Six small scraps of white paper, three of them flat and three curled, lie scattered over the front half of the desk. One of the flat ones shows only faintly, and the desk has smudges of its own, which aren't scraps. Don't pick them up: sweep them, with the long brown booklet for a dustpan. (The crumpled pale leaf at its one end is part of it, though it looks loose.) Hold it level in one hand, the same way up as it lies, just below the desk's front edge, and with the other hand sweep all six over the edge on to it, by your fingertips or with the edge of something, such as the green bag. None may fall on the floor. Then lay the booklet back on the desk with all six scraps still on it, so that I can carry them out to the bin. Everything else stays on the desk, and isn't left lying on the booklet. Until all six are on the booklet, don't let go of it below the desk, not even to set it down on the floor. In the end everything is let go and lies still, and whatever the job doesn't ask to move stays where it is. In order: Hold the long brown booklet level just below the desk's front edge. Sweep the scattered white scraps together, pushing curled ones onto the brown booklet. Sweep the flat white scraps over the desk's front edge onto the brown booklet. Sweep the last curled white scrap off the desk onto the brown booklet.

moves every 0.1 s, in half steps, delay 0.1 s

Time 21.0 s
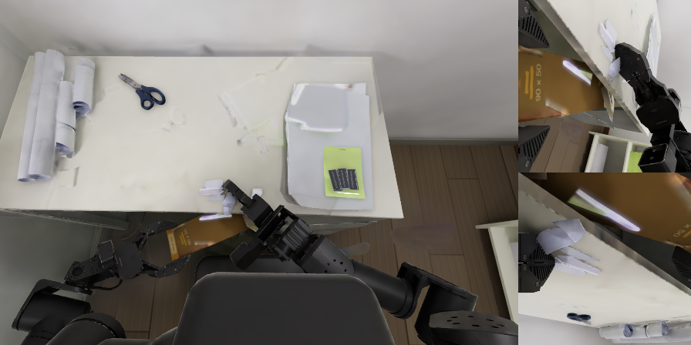C572 R476678296439550561461414532000e594647217 L451687260583540539544495411091e393618168

R498506468498492498500
R496506466498486498500
R498506468498484498500
R498506470500484500500
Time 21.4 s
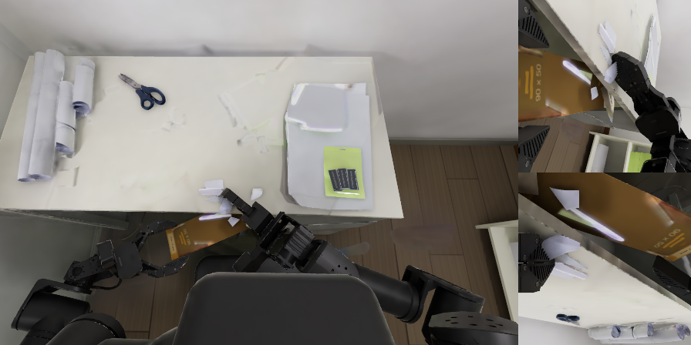C572 R475678289435551556459414530000e597646216 L451687261583540539544495411091e393618168

R497506472500482500500
R497506472498480498500
R497506474500480498500
R501506486500490498500
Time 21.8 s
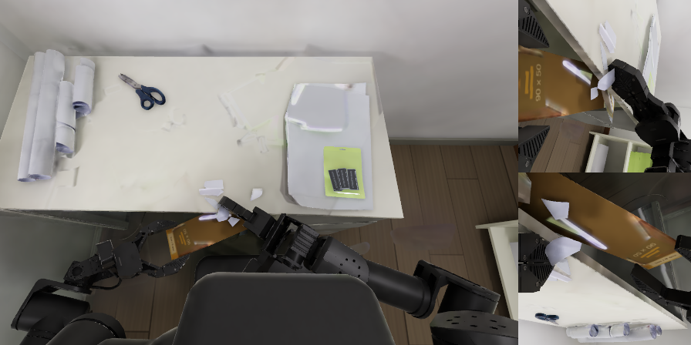C572 R473678283427550546456414524000e602643219 L450687261583540539544495411091e393618168

R503506490500490498500
R501506484500484498500
R501506484500482498500
R502506492500488498500
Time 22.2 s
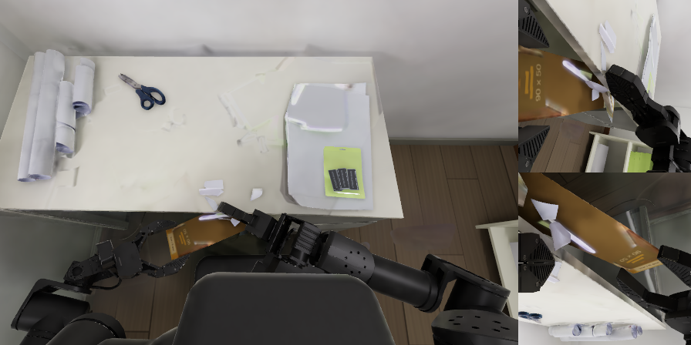C572 R473678280423551539453414520000e604641221 L450687261583540539544495411091e393618168

R504500500
R504494502
R504490502
R504486504
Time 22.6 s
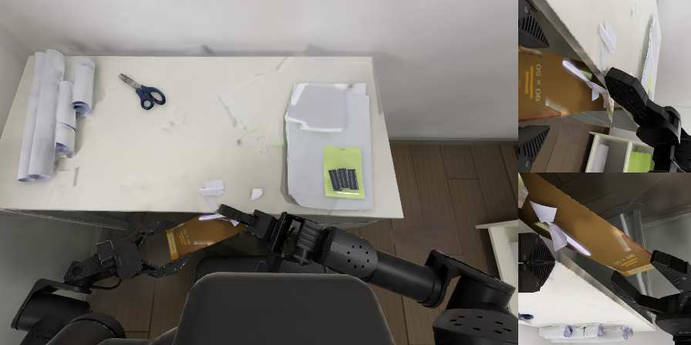C572 R473678279423552536452415519000e605640223 L450687261583540539544495411091e393618168

R502484508
R500482508
R500480508
R500480508
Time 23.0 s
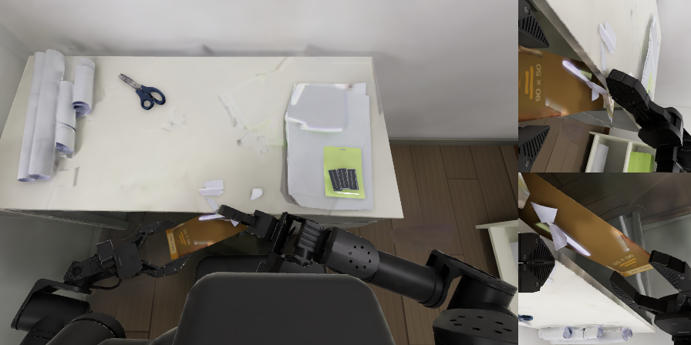C572 R473677278423552536451415520000e606639223 L450687261583540539544495411091e393618168

R499482510
R499482510
R499482510
R500484508
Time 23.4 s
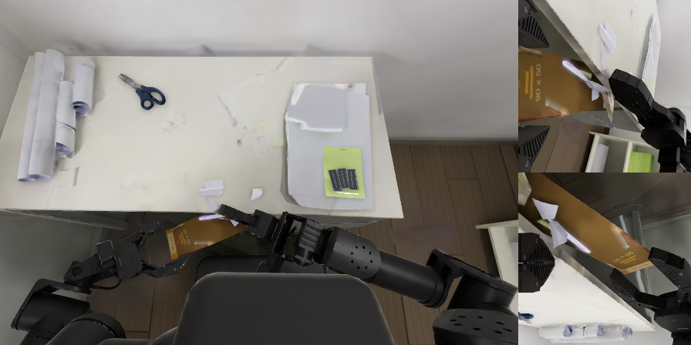C572 R473675278423552536451415520000e606639223 L450687261583540539544495411091e393618168

R500484508
R499484510
R499484510
R499482510
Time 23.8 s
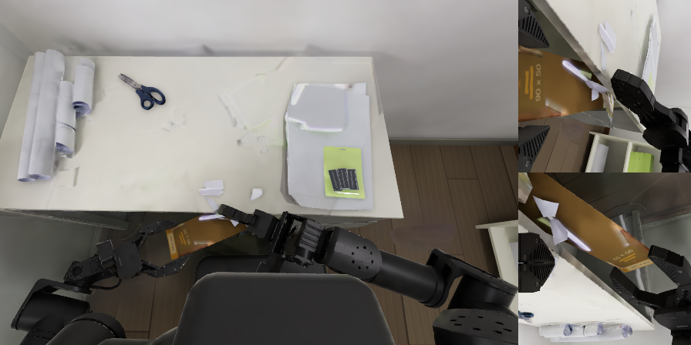C572 R473674278423552536451415520000e606639223 L450687261583540539544495411091e393618168

R500482508
R500482508
R500484508
R500484508
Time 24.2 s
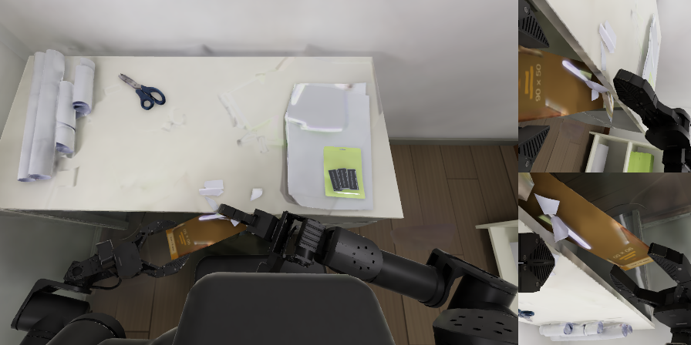C572 R473673278423552536451415520000e606639223 L450687261583540539544495411091e393618168

R499486510
R499488510
R499488510
R500488508
R500490508
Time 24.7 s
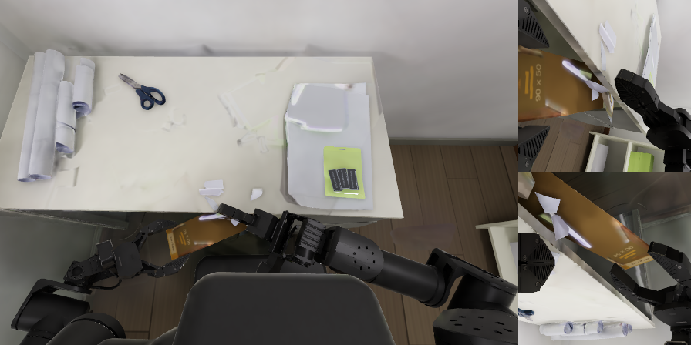C572 R473672279423552536452415520000e606639223 L450687261583540539544495411091e393618168

R500492506
R500494504
R500496502
hold
